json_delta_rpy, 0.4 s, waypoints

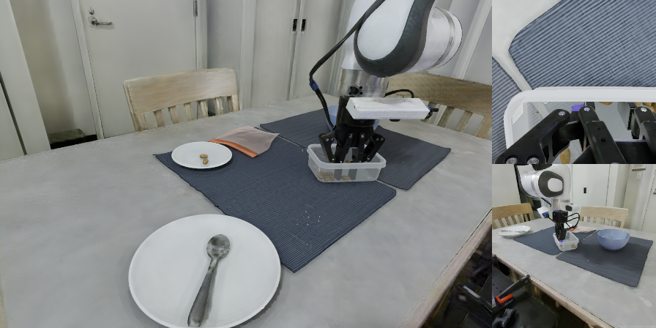R 466 -30 18, -8 5 -100, 54 84 0, 30. Camera 194 504 324, 66 -59 -47, -65 -76 5

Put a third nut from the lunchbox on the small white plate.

{"arm": {"position": {"x": -0.5, "y": -0.4, "z": -0.4}, "rotation": {"roll": 0.1, "pitch": 0.0, "yaw": 0.0}, "grip": 0.00}}
